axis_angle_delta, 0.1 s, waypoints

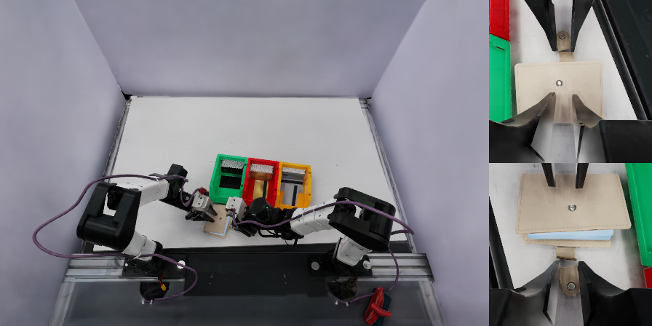R 138 38 22, 21 78 -59, 96 -27 0, 19. L 157 121 53, -23 -87 -43, -97 25 0, 18. Camera -169 17 957, 52 -1 -86, 0 -100 1

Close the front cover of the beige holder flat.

right position: -0.1 -0.1 0.0; rotation: 0.15 0.56 0.81 0.7; gripper: 0.9
left position: 0.0 0.1 0.1; rotation: 0.36 0.17 0.92 1.0; gripper: 1.9
